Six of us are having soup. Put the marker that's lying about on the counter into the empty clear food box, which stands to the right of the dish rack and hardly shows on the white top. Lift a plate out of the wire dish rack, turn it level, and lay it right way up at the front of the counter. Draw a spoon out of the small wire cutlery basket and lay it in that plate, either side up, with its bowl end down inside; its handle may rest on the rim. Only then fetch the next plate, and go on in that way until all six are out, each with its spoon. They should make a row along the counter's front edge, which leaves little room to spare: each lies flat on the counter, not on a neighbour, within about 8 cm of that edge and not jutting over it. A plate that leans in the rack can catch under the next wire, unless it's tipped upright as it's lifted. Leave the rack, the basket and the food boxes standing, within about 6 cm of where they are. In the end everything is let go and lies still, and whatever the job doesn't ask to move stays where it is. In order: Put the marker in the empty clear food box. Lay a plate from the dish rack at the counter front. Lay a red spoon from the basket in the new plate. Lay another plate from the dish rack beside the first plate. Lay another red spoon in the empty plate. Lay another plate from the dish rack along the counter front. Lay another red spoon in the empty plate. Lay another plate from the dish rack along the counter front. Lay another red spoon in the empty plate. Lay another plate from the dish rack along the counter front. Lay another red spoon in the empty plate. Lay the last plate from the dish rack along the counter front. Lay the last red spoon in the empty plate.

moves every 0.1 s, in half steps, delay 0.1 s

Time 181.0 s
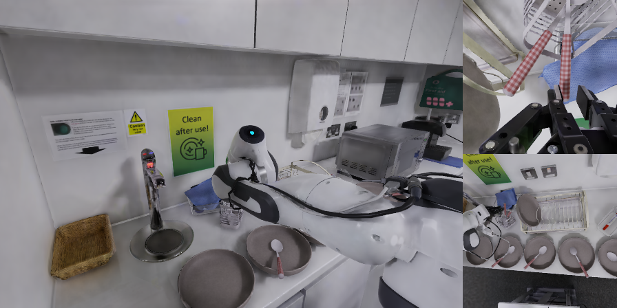C519 R500600452483574565403498478024e572556309

R482536550
R480522540
R481512530
R481510521
R483510519
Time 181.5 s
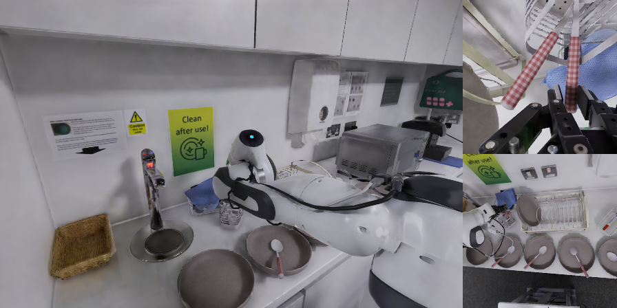C519 R500604456483575564403497478024e571557314

R485510519506500501476
R489508520506502501476
R494506515504502501479
R498504511502502500486
R502492500508502501486
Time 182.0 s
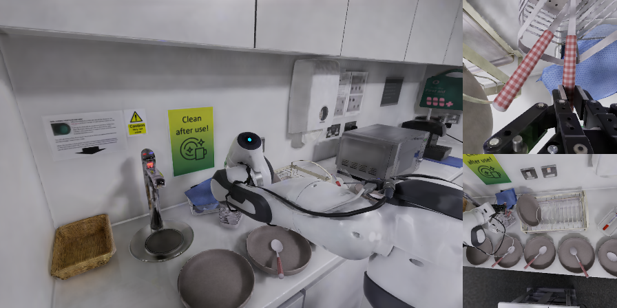C519 R498605458482573566403497477015e570560315

R505480491515502504486
R507458481527502506490
R511442468536502508490
R517424455542504509490
R523414445546504509490
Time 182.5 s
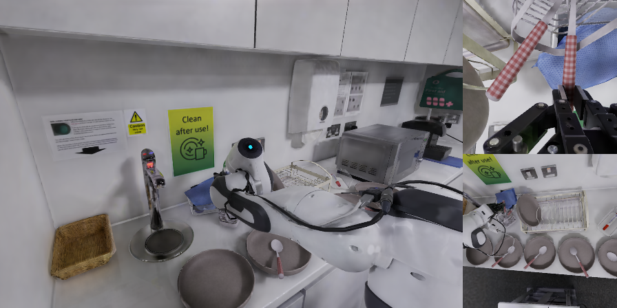C519 R496601458479563575403497475014e570563312

R527408441548506508490
R531404440548506510490
R532398440546506510490
R534392439546506510490
R534380450536506508490
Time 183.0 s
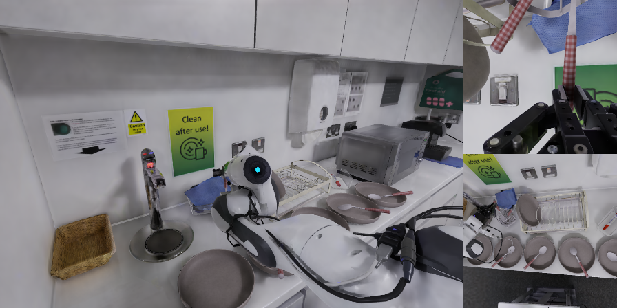C519 R496585450476538589403499474014e570569298

R532370458528506508490
R530384473515506506490
R528400483507506505490
R529440489501506504490
R525470492496506501490
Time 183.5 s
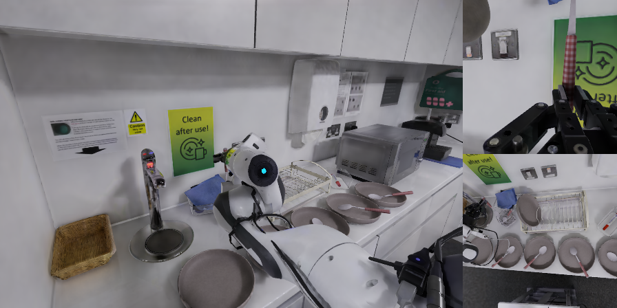C519 R497566445475522594403500474014e571572292

R523488490496506501490
R521494490494504499490
R521494490494504499490
R521494490494504499490
R519494491494504501490
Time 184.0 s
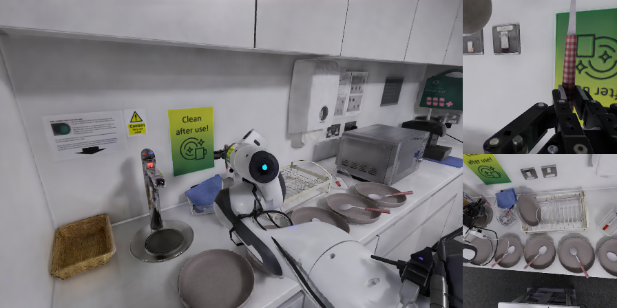C519 R498564445476521595403501475014e571572291

R515496491
R509500492
R505502495
hold
hold
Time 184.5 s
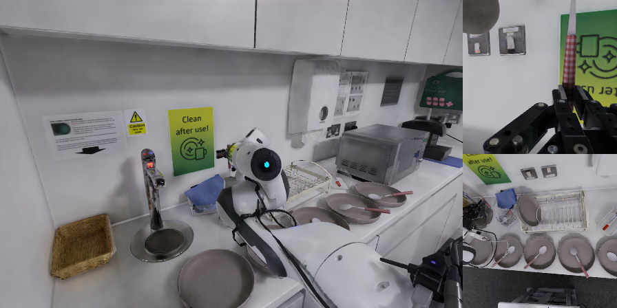C519 R500563443477523595403500477014e572571289

R496500503
R496502503
R494502503
R494504501
R494504501
